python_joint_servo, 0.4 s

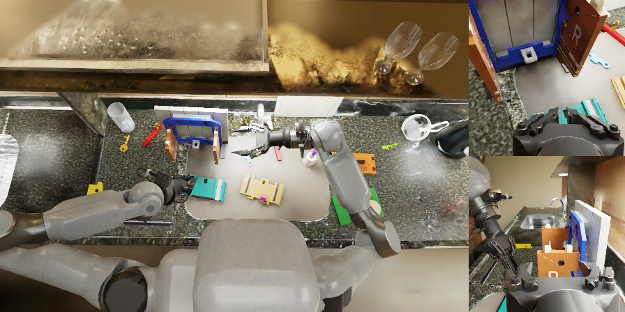R joints -33 45 5 96 37 -20 -69, 455 -12 217, 1 97 -26, 100 -1 1, 76. L joints 138 17 -82 -138 -109 21 -38, 358 126 100, 48 -37 -79, -45 -88 14, 14. Camera 50 -5 1217, 33 -1 -94, 1 -100 1
right.servo_j([-0.577, 0.790, 0.085, 1.679, 0.644, -0.345, -1.206])
right.gripper.move(0.076)
left.servo_j([2.413, 0.302, -1.428, -2.409, -1.898, 0.370, -0.655])
left.gripper.move(0.014)

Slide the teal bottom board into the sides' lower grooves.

left.servo_j([2.529, 0.719, -1.540, -2.470, -2.231, -0.012, -1.171])
left.gripper.move(0.013)
